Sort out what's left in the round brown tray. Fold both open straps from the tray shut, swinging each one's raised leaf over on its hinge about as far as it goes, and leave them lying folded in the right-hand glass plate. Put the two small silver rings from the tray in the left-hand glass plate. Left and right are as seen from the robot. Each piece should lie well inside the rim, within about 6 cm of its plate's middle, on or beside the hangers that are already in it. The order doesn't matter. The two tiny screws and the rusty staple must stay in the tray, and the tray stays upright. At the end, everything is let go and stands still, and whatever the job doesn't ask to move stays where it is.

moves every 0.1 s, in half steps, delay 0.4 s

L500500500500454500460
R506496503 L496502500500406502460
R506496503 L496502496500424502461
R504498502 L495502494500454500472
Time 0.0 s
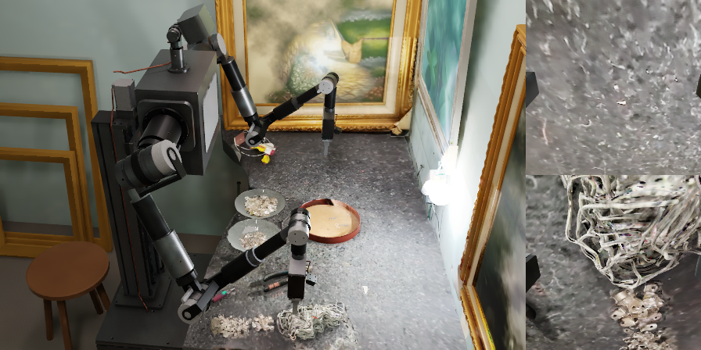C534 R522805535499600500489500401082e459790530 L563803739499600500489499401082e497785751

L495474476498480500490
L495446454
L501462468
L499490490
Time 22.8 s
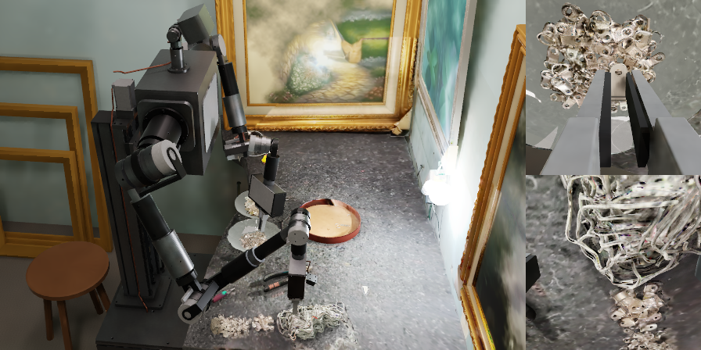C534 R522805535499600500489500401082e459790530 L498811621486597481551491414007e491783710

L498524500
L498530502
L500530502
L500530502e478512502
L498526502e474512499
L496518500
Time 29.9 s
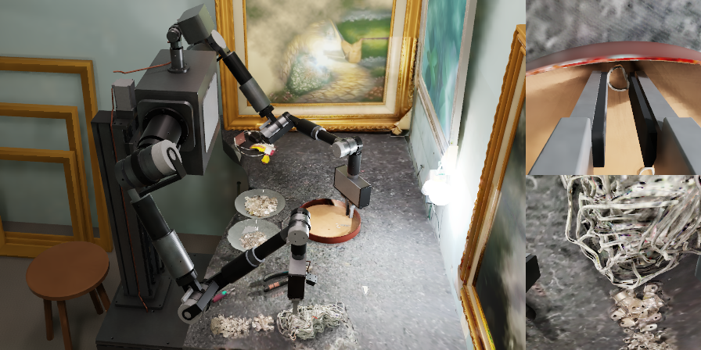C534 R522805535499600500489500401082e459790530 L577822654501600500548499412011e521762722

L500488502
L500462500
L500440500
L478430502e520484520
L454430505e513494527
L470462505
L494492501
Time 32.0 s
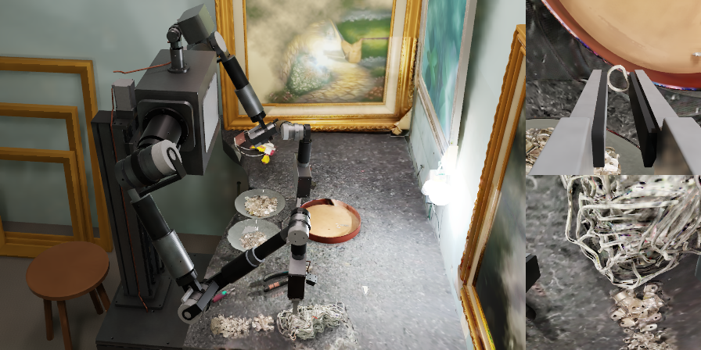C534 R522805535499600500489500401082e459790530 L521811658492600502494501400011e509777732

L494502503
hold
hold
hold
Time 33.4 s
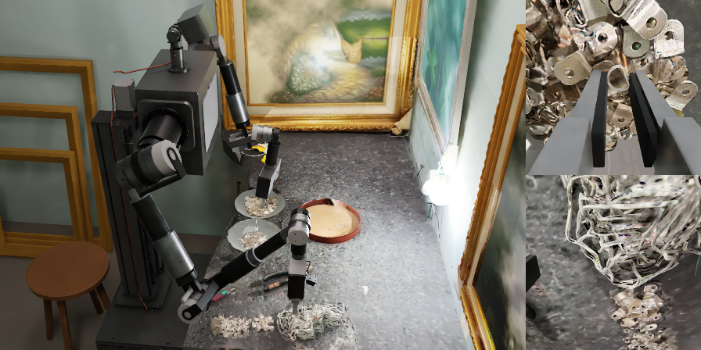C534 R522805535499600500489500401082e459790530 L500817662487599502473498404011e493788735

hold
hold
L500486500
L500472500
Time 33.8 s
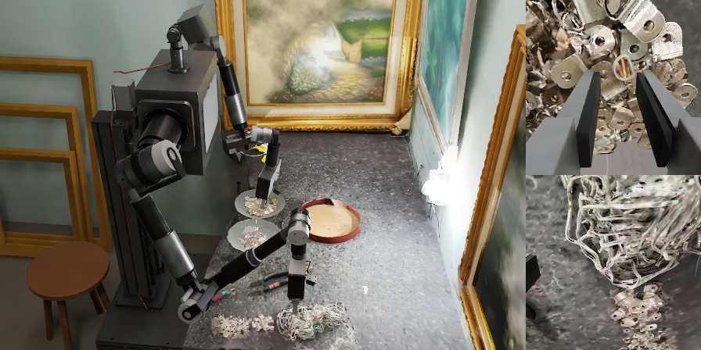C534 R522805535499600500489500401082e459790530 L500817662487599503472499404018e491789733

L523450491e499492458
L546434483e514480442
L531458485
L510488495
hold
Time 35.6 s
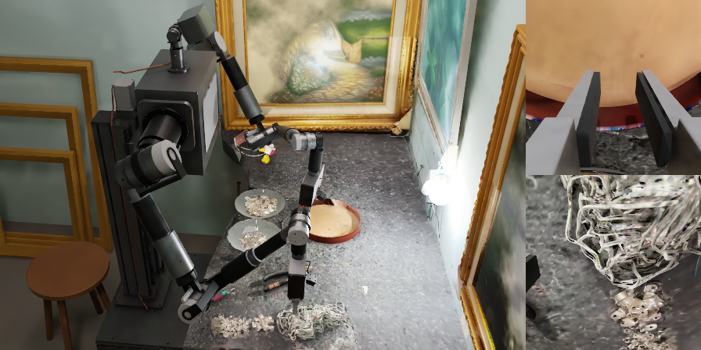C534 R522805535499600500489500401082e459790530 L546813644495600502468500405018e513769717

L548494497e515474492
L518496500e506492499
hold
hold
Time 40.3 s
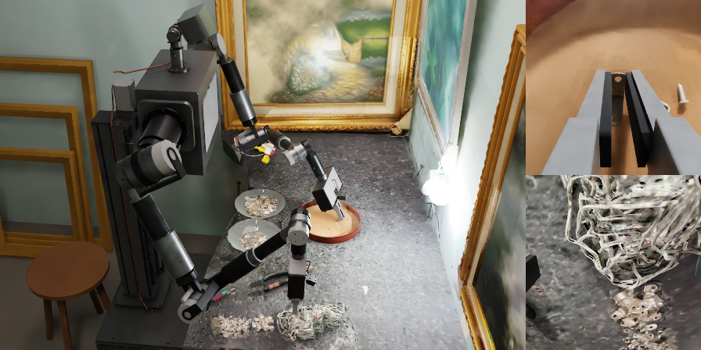C534 R522805535499600500489500401082e459790530 L570818646545588484467500405007e500784733

L492506503497500494494
L494504505497500494494
L496500504497500494494e468516499
L496502504499500494494e463516492
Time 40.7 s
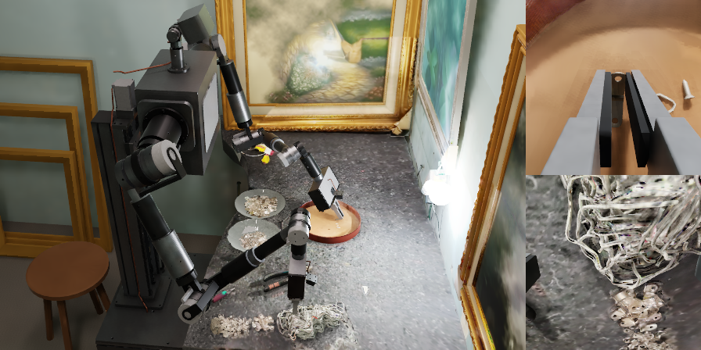C534 R522805535499600500489500401082e459790530 L569818647552584482467500405007e494787735

L494504503497500492494
L496502502495500490494
L494504505497500488494
L494504505497500486494e448520504
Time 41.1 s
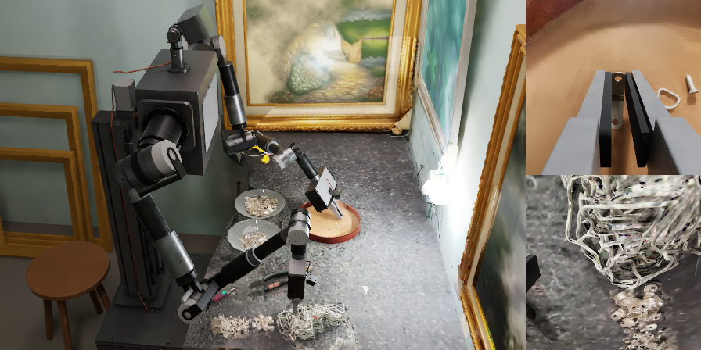C534 R522805535499600500489500401082e459790530 L569818648556581481467501405007e488790736

L494504505497500488494e441522498
L492506503495500492494
L496504500
L498504502e490502497
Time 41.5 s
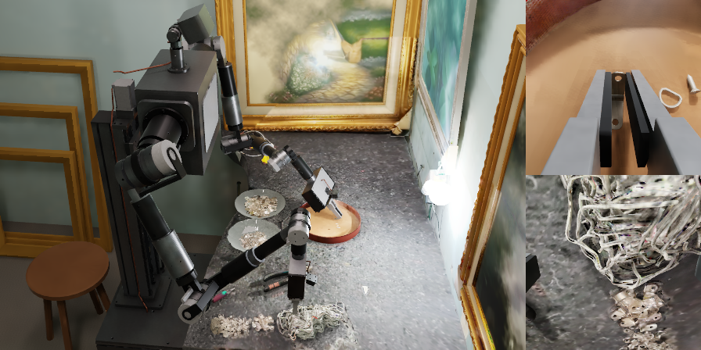C534 R522805535499600500489500401082e459790530 L568818648563574478467501406007e482793738

hold
hold
hold
hold
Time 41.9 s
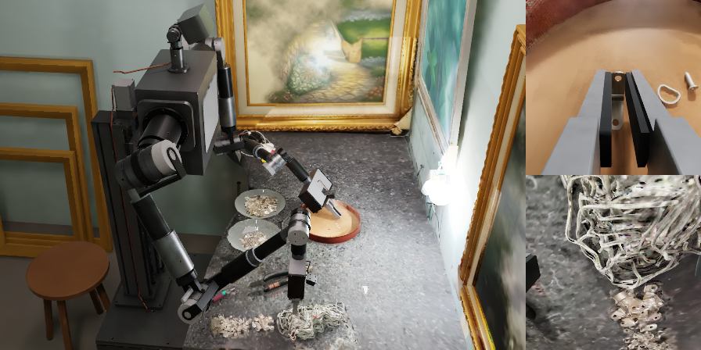C534 R522805535499600500489500401082e459790530 L568818648566571477467500406007e476795738

L500500500500500500514
L500500500500500500512
hold
hold
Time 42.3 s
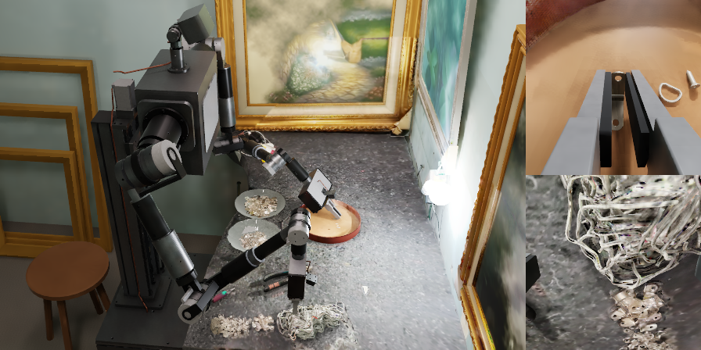C534 R522805535499600500489500401082e459790530 L568818648566571477467500406007e475796738

hold
hold
L500502500506500515500
L500502500512500533500
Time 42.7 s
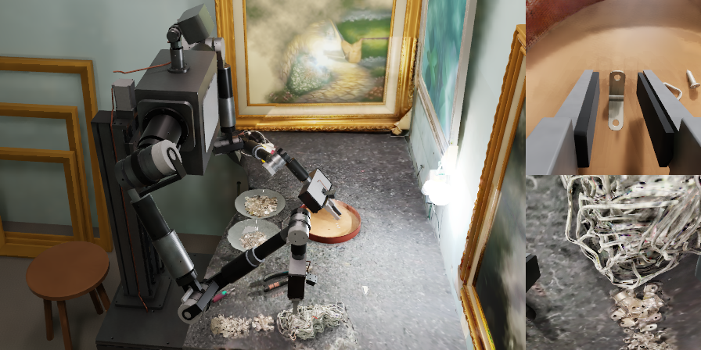C534 R522805535499600500489500401082e459790530 L568818648566571477467500406019e477795736

L506494495512498535500
L506494495512498535500
L506494495512500535500
L508494495512500535500e583448467
L506496495512500535500e590442476
L510494501514500535500
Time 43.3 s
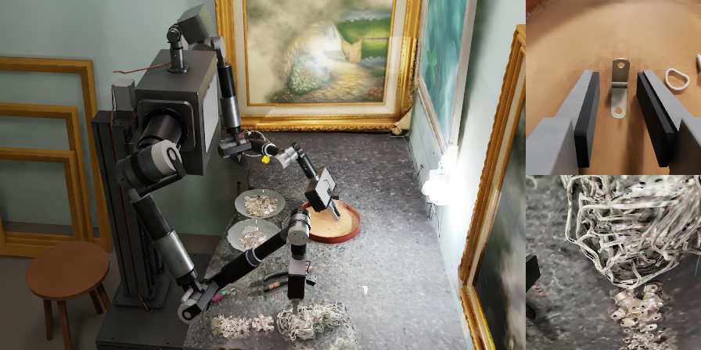C534 R522805535499600500489500401082e459790530 L567820649545588485468501405019e486789727

L506494499512498535500
L504494498512498535500e574430474
L504496498512500535500e580420481
L510494503514500535500
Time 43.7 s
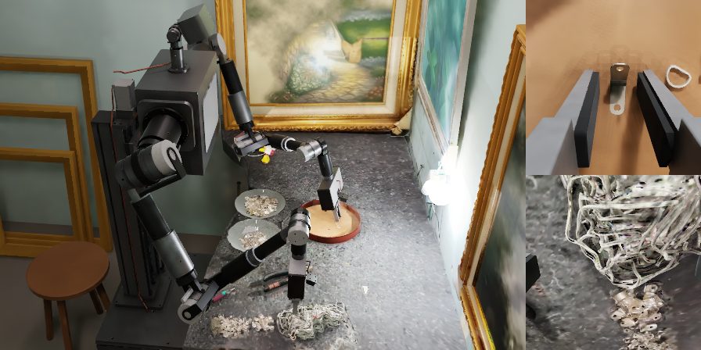C534 R522805535499600500489500401082e459790530 L567821649519598495467501406019e502778719

L506494501514500535500
L504492498512500535500
L504494498506498519500e542426475
L504492498e522470502
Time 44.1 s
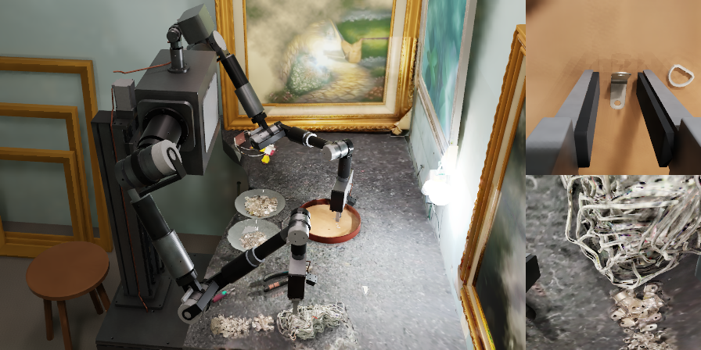C534 R522805535499600500489500401082e459790530 L567821649491600504468501405019e515763711

L504498504
hold
hold
hold
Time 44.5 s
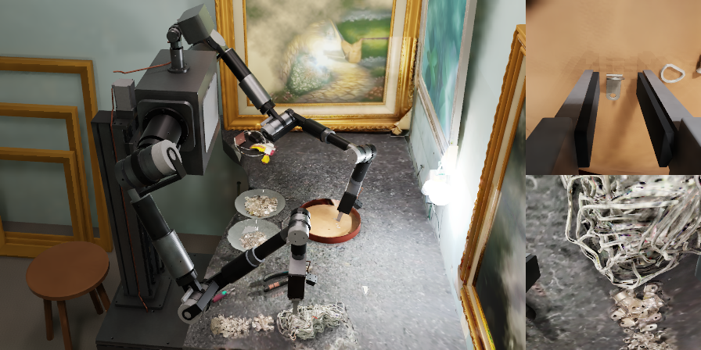C534 R522805535499600500489500401082e459790530 L567820649476597509468501405019e522750705

hold
L506500497
L513502495
L510500497500500500481
L502498500500500500481e510486503
L500500500500500500494e509490505
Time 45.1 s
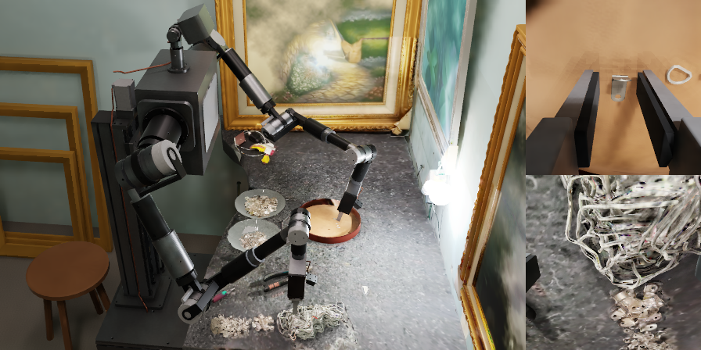C534 R522805535499600500489500401082e459790530 L568820649476597509468501405019e523749705

L502500502502502500494
L500500500500500500494
L500496500494500485494
L498496500489500469494
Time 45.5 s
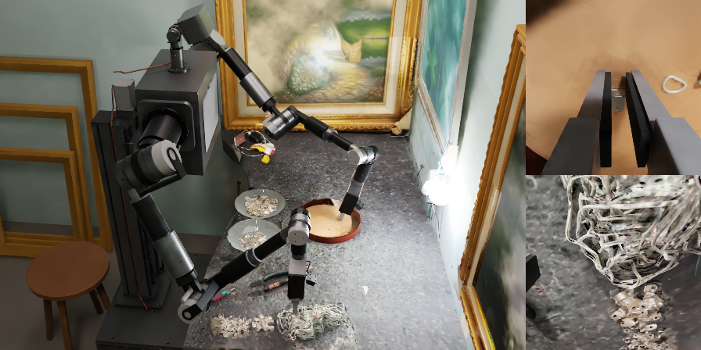C534 R522805535499600500489500401082e459790530 L568820648476597509468501405007e524748705

L492504503488502465494
L492504503488502465494e478566579
L492506503488502463494e478556577
L493506507488502463494
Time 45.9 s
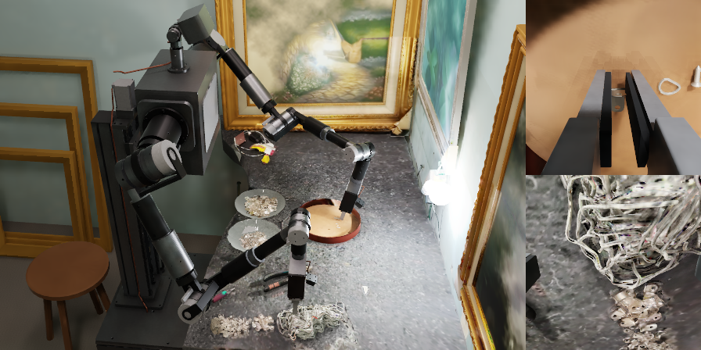C534 R522805535499600500489500401082e459790530 L569819648488599505469501405007e522754711

L490506505488500465494
L490506505488500465494
L490508503488502465494e436562539
L488510503490502465494e421566531
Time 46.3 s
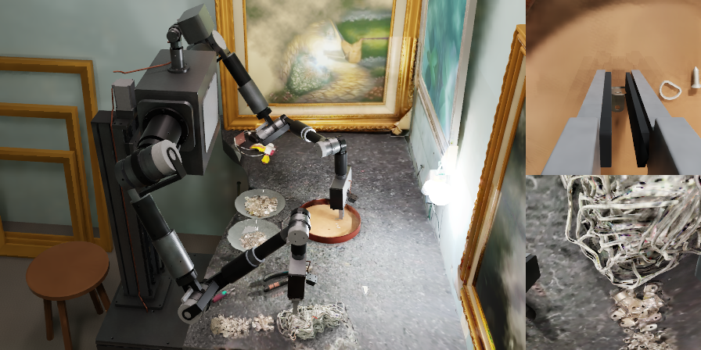C534 R522805535499600500489500401082e459790530 L569819648516599495468501405007e516769726

L486512502488502467494
L488512501488502467494
L488514503488500465494e413552536
L488516503488502465494e398554527
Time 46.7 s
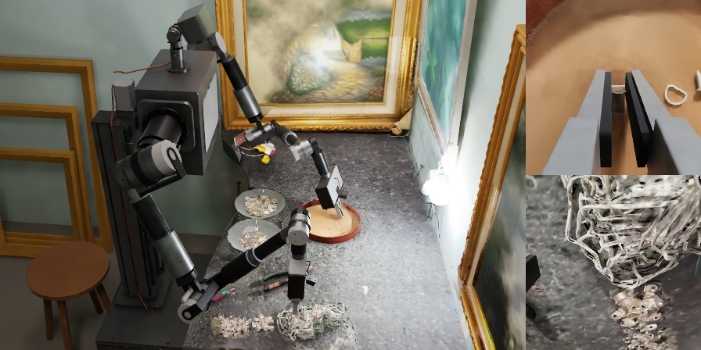C534 R522805535499600500489500401082e459790530 L569818648543589487468501405007e505780736

L484518502494502485494
L490512501
L498504498500500500514e474510483
L498504498500500500512e472510485
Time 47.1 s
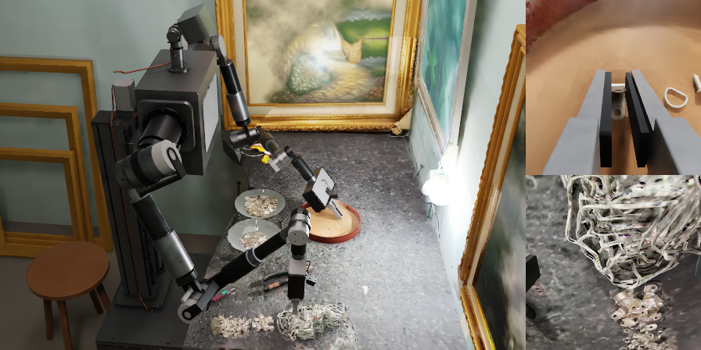C534 R522805535499600500489500401082e459790530 L568819648565572478467500405007e491789743

L496506496
hold
hold
hold
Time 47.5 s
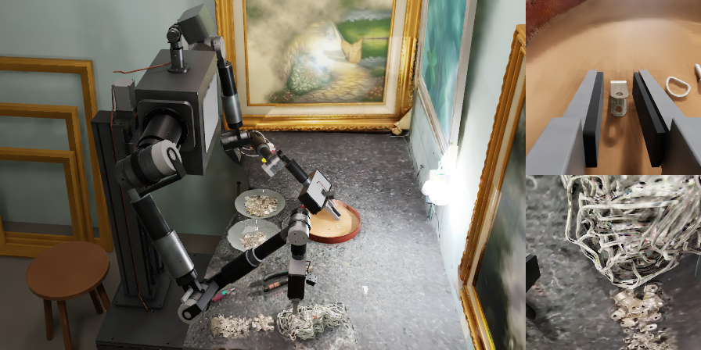C534 R522805535499600500489500401082e459790530 L567820649566572478468500405019e484793744

L500498500505500513500
L498494500511500527500
L502490498509500531500e519486430
L504488498509500531500e521482429
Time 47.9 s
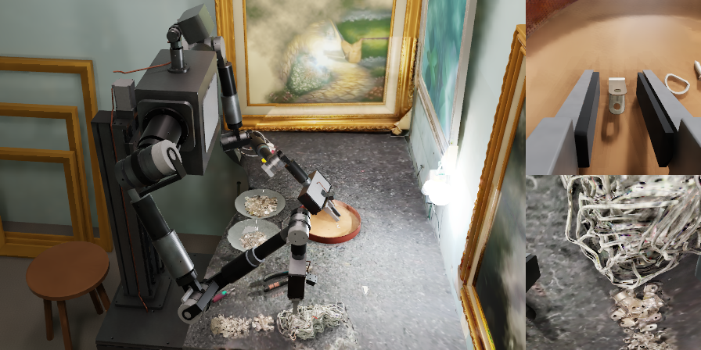C534 R522805535499600500489500401082e459790530 L567820648566572478468500405019e484792741

L500488496509498531500
L504486498509498531500
L504488496509500531500
L506486495509500531500e569450468
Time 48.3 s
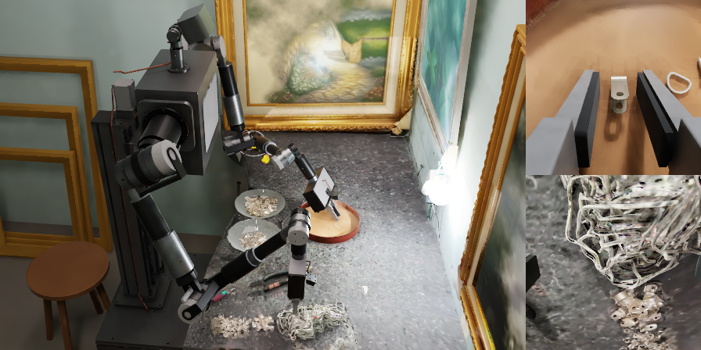C534 R522805535499600500489500401082e459790530 L566820649548586484467501406019e489789732

L504486498509500531500e574444478
L508486501511500529500
L504486498511500529500
L502486498509500531500e561434473
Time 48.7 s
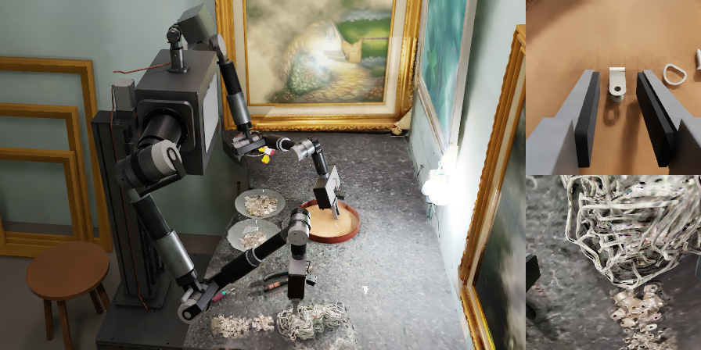C534 R522805535499600500489500401082e459790530 L565819648525596492467500406019e499781721

L504490496504498518500e546456493
L510494501
hold
hold
